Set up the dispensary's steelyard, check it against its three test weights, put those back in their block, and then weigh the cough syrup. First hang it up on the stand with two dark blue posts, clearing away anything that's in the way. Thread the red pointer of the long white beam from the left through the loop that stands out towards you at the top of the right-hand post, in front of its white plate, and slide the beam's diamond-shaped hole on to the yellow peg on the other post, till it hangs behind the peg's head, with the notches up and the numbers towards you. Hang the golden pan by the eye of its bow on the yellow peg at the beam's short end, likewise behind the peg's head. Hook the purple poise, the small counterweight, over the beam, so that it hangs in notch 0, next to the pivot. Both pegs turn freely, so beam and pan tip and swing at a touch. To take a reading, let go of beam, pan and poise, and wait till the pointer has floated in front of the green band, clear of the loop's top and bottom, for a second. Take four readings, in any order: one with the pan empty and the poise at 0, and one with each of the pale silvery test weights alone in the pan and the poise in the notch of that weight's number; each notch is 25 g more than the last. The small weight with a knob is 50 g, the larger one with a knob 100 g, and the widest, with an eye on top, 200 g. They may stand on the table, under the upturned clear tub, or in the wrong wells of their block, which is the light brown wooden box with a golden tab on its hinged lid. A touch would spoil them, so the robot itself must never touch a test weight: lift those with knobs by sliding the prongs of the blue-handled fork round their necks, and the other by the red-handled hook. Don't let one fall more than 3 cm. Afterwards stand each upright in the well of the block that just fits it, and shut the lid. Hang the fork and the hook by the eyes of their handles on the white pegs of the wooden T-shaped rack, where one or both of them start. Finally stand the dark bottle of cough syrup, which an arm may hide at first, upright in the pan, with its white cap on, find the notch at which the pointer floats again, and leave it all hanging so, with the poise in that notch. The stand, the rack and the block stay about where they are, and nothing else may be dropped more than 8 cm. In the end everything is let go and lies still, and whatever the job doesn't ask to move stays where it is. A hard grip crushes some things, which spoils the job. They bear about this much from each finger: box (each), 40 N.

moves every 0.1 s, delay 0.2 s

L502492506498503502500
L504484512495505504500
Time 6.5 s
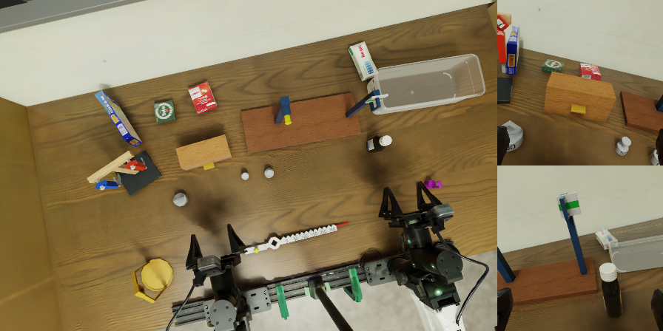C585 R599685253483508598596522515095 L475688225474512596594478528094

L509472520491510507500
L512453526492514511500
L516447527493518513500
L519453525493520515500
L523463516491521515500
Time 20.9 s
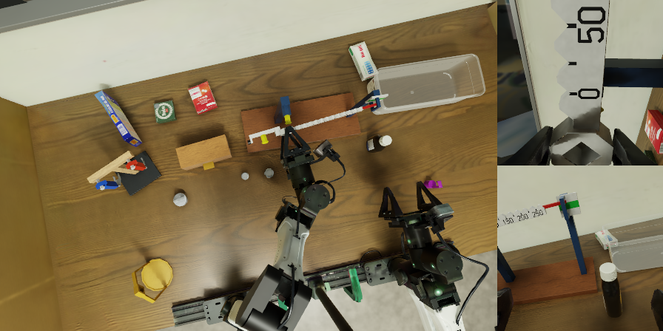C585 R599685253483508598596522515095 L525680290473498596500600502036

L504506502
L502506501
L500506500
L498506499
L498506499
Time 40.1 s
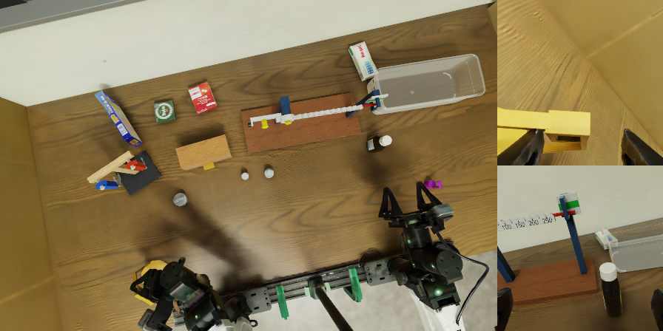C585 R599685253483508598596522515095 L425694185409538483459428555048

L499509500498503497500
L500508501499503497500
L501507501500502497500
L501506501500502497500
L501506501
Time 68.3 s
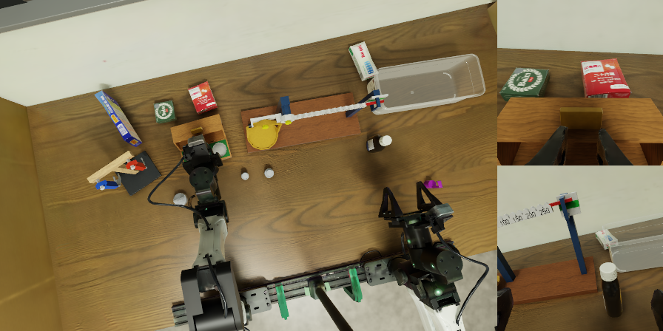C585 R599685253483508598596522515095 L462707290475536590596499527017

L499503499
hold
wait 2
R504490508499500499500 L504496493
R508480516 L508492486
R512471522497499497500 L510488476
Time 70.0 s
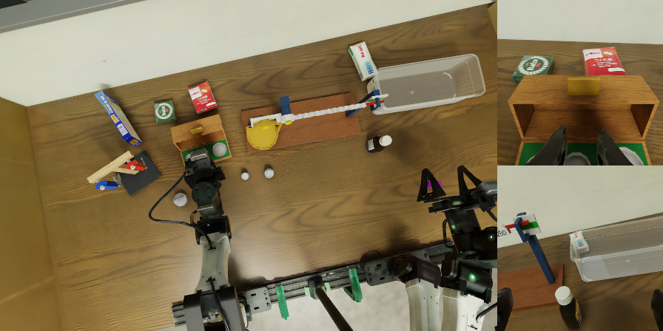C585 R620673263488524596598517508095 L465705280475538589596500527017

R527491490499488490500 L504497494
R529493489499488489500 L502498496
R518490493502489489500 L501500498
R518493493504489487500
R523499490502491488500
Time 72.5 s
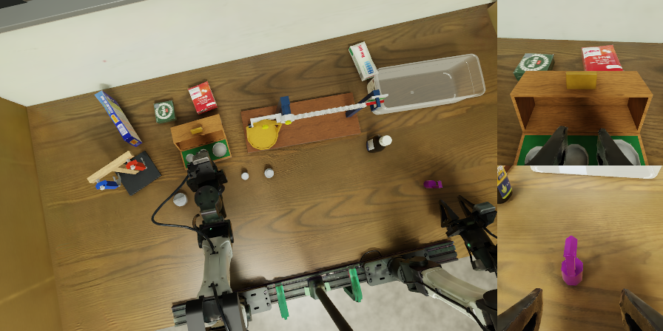C585 R650719244481546587597497522049 L466704278475538589596500527017

R492518497
R493512501
R492509503
R490507505500500504500
R488507506499500506500
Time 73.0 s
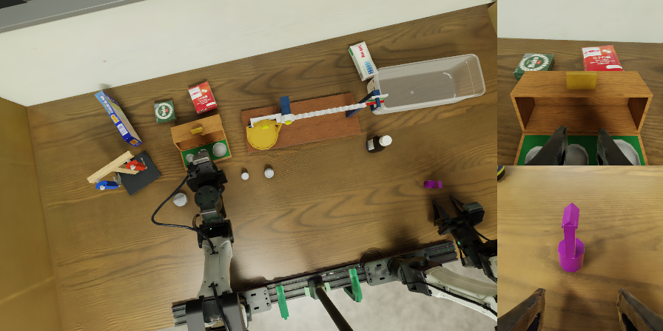C585 R650725244483546587597494522049 L466704278475538589596500527017

R488508506499500507500
R489508506498500507500
R489508504498500507500
R490506502498501507500
R490505500498501506500
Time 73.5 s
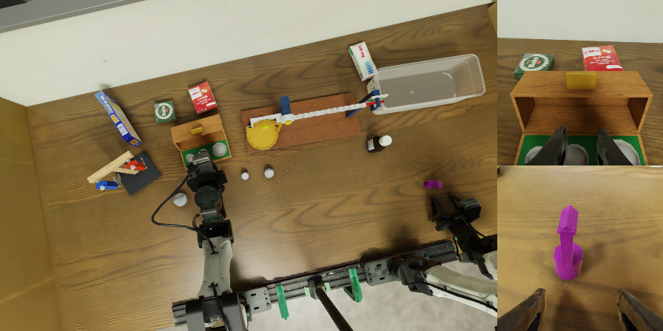C585 R650727247482545587597493523049 L466704278475538589596500527017

R491504499499500506500
R492504499499500505500
R492503499499500504500
R493502499499500504500
R493502499499500503500
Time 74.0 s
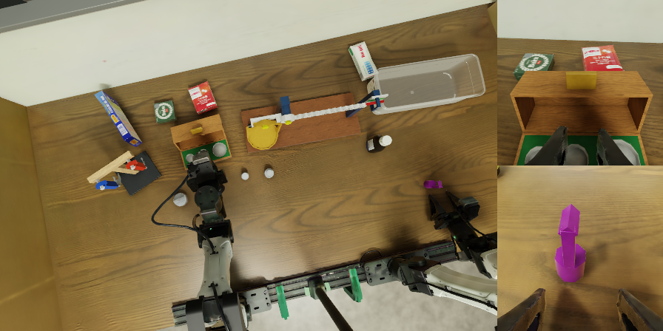C585 R649728247482546587597496522049 L466704278475538589596500527017

R496501499
R497501499
hold
hold
R497503506
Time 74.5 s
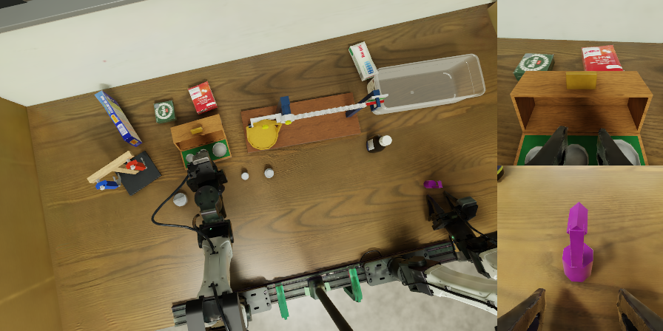C585 R647728247481546587597498522049 L466704278475538589596500527017

R495506512500501501500
R496506509
R495507507498503505500
R498506508499503503500
R498507509499503503500
R498507506498503504500
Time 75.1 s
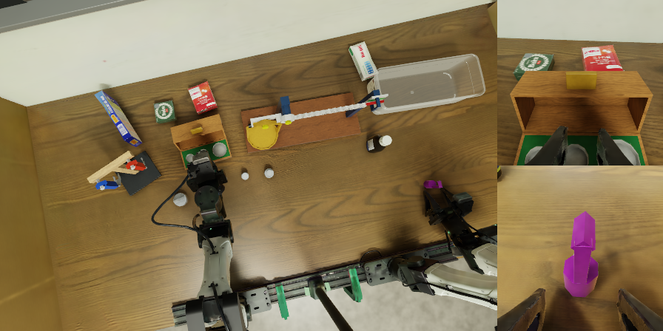C585 R646729251481544588597495523049 L466704278475538589596500527017

R498506505498503504500
R499505506498503502500
R499505507498502502500
R499506506498502502500
R501504504499502501500
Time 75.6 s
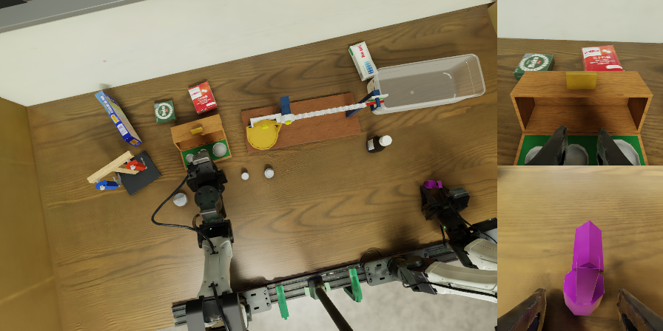C585 R644731255481544588598498522049 L466704278475538589596500527017

R502503501
R502503500
R502502500
R502502500
R502502500
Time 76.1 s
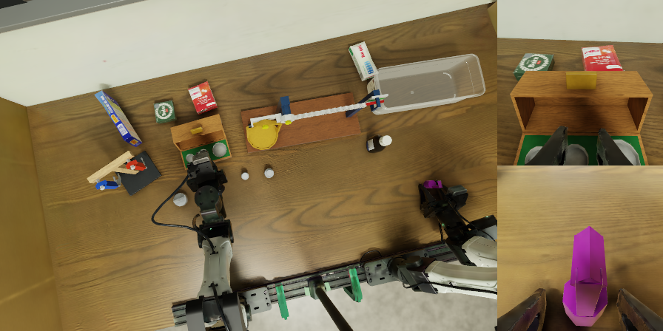C585 R644732256481544588598499521049 L466704278475538589596500527017

R502502500
R502502499
R501502499
R501502499
R501502499
R501502499
hold
R500501500499501500460
R501501500499501500460
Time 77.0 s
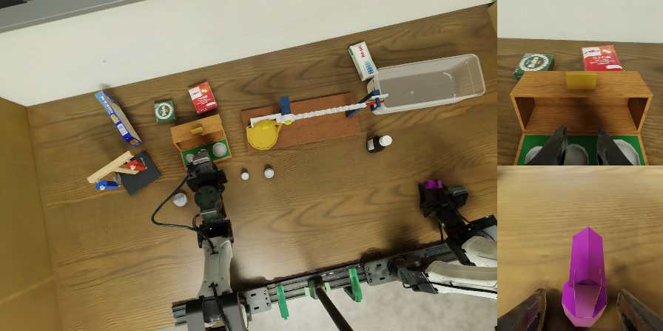C585 R644732256482544588598499521049 L466704278475537589596500527017

R501501499499501500475
R501501500499501500478
R501501500499500500478
R501501500499500500478
hold
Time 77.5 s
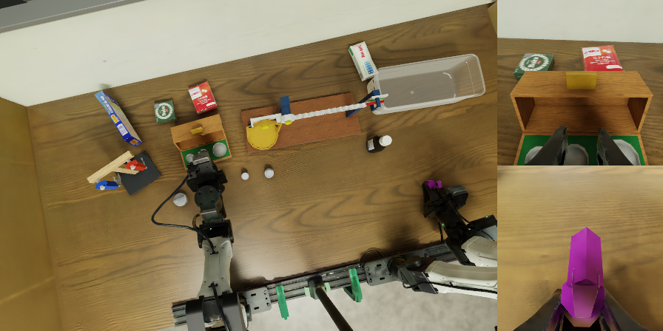C585 R644732256482544588598499521024 L466704278475537589596500527017

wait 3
R501488500
R501476500
R498463503
R495452508506499495490
R483448513509498496490
R471452514508498499490
R460457514506498502490
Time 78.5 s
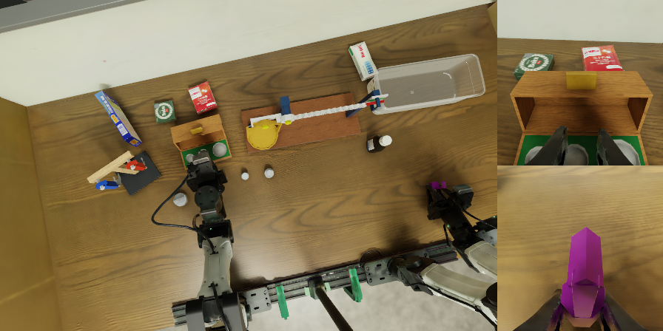C585 R642722255486550585598498518024 L466704278475537589596500527017

R458459513506499504490
R458459513505501504490
R458460513504502505490
R460457513504503505490
R464454514504504505490
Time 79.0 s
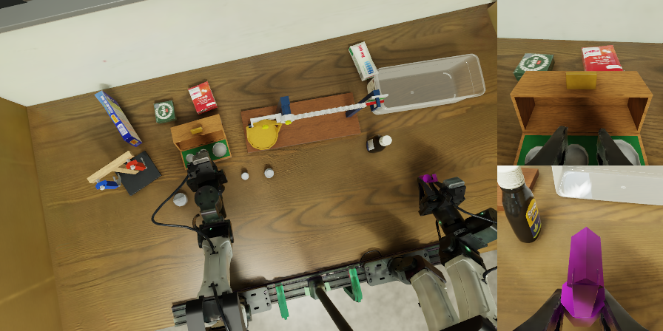C585 R624709260482549586597496522024 L466704278475537589596500527017

R468450517506505503490
R470444521509505502490
R469449520509505502490
R469455519508505503490
R481462515507505503490
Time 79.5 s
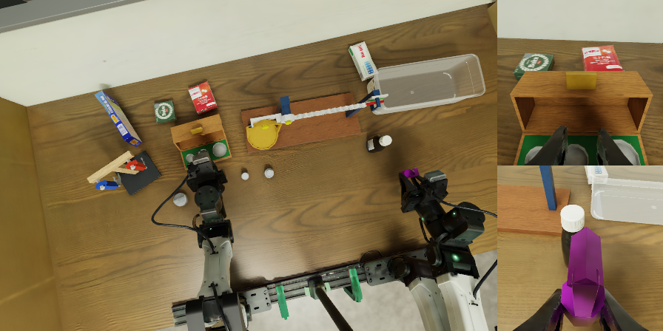C585 R606699263480551584597498524024 L466704278475537589596500527017

R480464515507506504490
R472464516507504504490
R473465515507502504490
R472463517508503505490
R467463518509503505490
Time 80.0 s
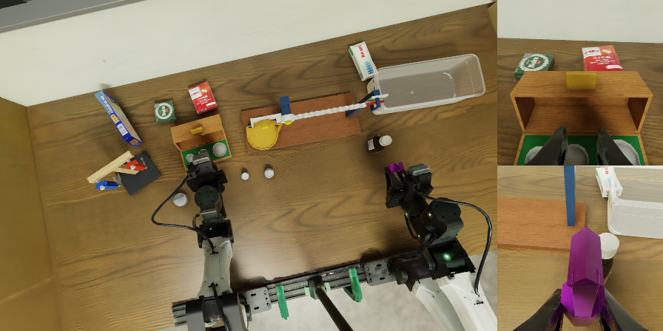C585 R594694266483552584598496522024 L466704278475537589596500527017

R459462519509502506490
R471465516508503506490
R471469516508503507490
R465472517508503507490
R455475518507501507490
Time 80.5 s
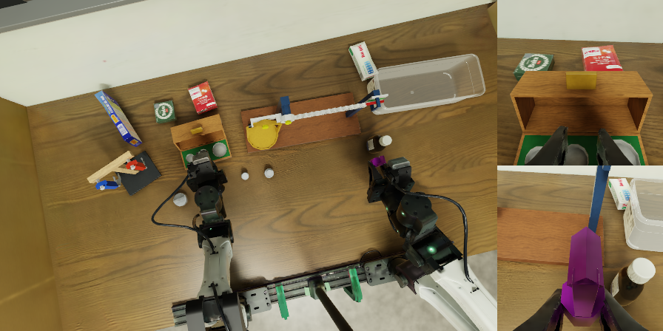C585 R583691270486551585598494520024 L466704278475537589596500527017

R467475515506501507490
R467476516506502508490
R462477517507502508490
R453480518506501508490
R465481514506501508490
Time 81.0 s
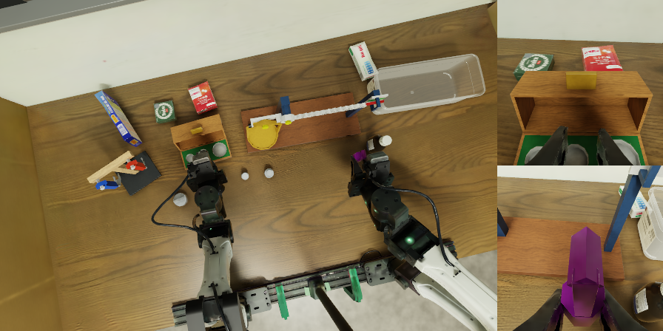C585 R568691274487550586598493519024 L466704278475537589596500527017

R465480515506501508490
R460480516506501508490
R451482518505500508490
R462481514505500508490
R462481515505500509490
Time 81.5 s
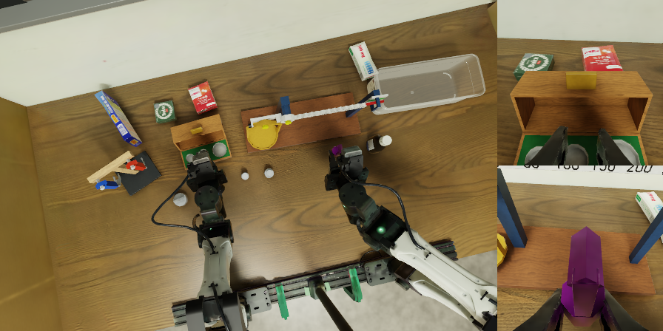C585 R554694278488549586598492518024 L466704278475537589596500527017

R460481516505500509490
R455483516505499509490
R465483512504499508490
R474482517504500508490
R481479521504500508490
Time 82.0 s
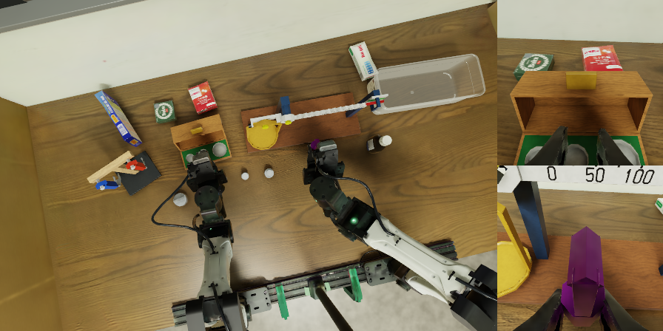C585 R542696282488548587598493518024 L466704278475537589596500527017

R483480523504500508490
R485481520503499507490
R488481520503499507490
R490480520503499507490
R491481519503498507490
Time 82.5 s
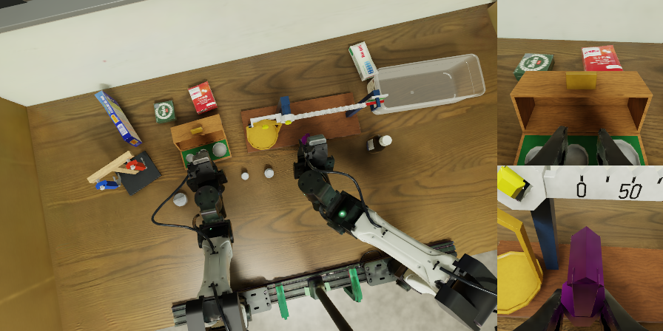C585 R538695286489547587598494516024 L466704278475537589596500527017

R491483518503498507490
R490485517503497506490
R489485517503497506490
R489483515503497506490
R490482513503497506490
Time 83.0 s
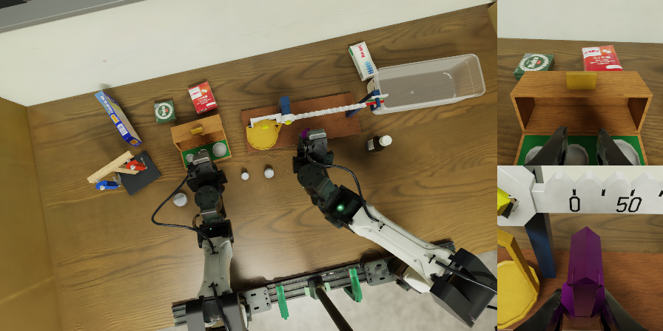C585 R538696289490547588599494515024 L466704278475537589596500527017

R490480512503496506490
R490481511503496506490
R490481511503497506490
R490481511503497506490
R493484509503497505490
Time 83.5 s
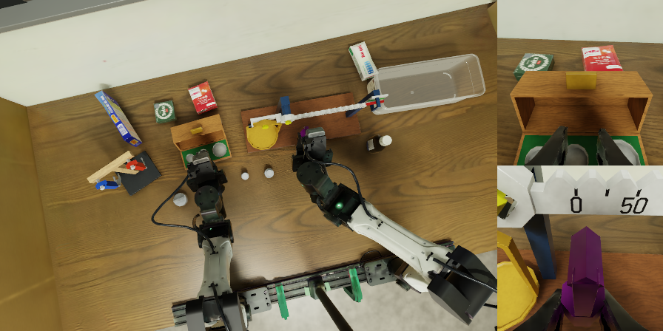C585 R537695290489547588599495515024 L466704278475537589596500527017

R496492504501498503490
R498497501
R498497500
R499498500
hold
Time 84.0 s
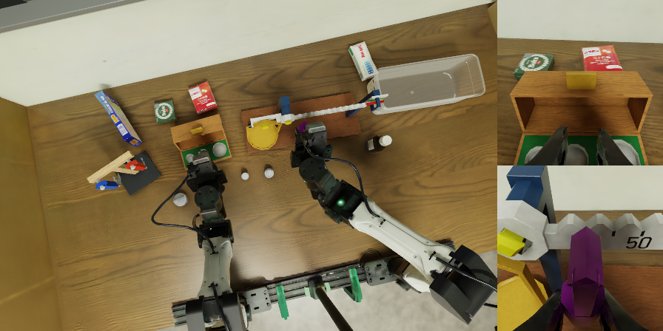C585 R535692293485544588598499518024 L466704278475537589596500527017

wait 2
R500499503
R500498507501501501490
R499499510
R499502511500502500490
R498504508
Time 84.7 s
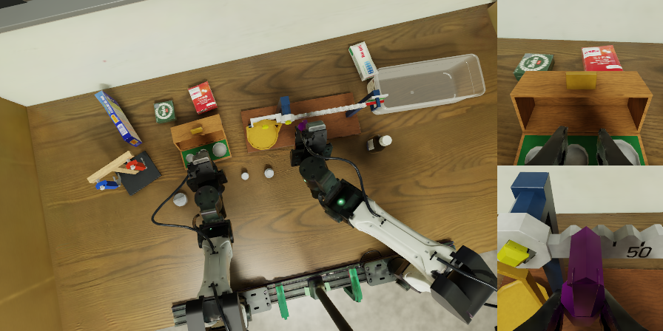C585 R535690294485543589599500517024 L466704278475537589596500527017

R498504507
R500504508500501500490
R500503508
R500503508
R498503508500501500490
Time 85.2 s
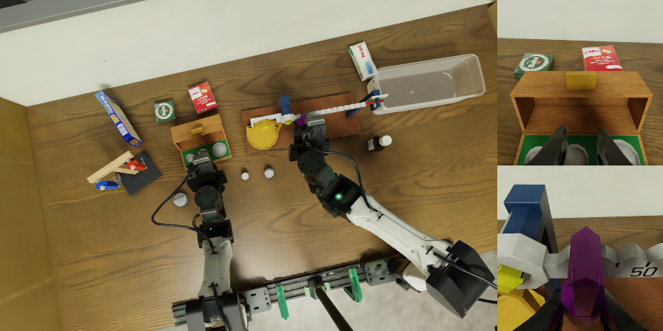C585 R534690297486543589599500515024 L466704278475537589596500527017

R498503507
R499503505
R500503503
R500503502
R500503502
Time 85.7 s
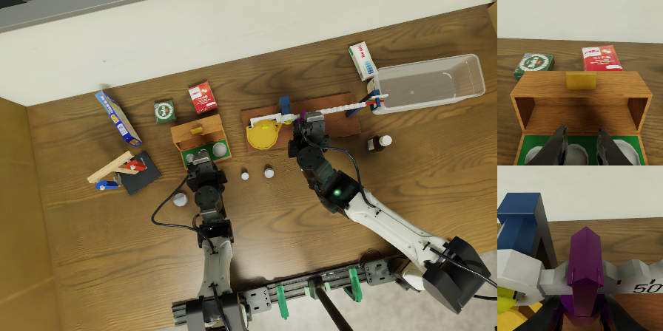C585 R534690299486543589599500515024 L466704278475537589596500527017

R501503501
R500503501
hold
hold
hold
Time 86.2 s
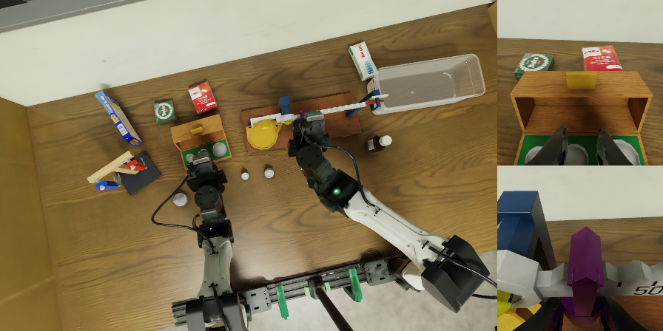C585 R534691299487543589599500515024 L466704278475537589596500527017

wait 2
R500502500
R501505500500501499490
R501506500
R502509499499501498490
R503509499
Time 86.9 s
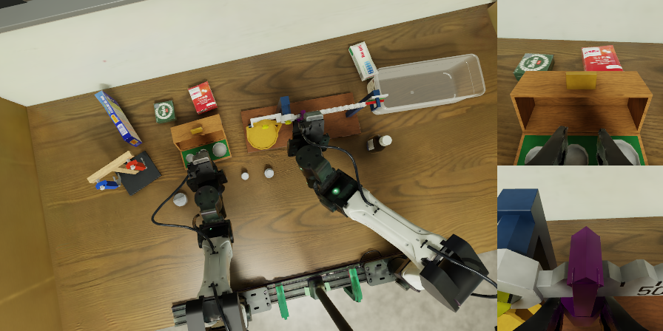C585 R534692300487544589599500515024 L466704278475537589596500527017

R503507499
R503506499
R503506498
R503506498
R504506498
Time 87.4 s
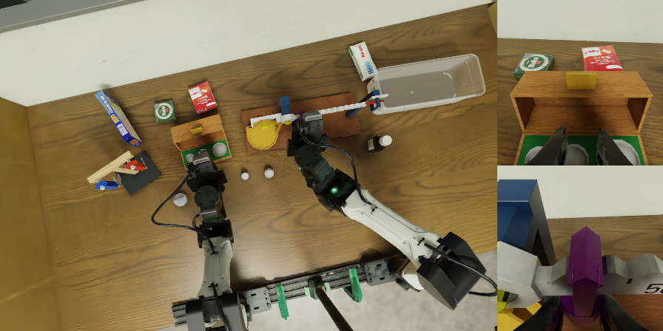C585 R533693300487543589599500514024 L466704278475537589596500527017

R503505498
R504506498
R504506498
R503506498
R503506498
R502505498
R501503499
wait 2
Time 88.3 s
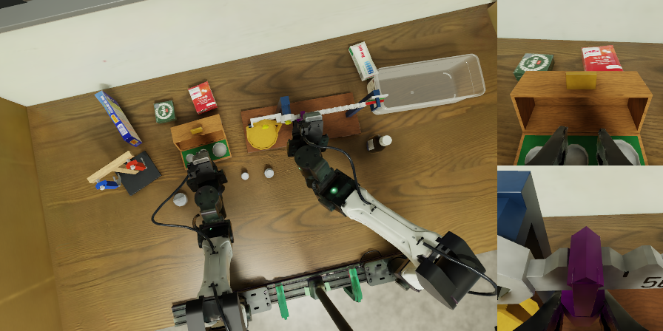C585 R534694300488544589599499514024 L466704278475537589596500527017

hold
R500501499499500500515
R500501499499500500515
R500501499499500500512
hold
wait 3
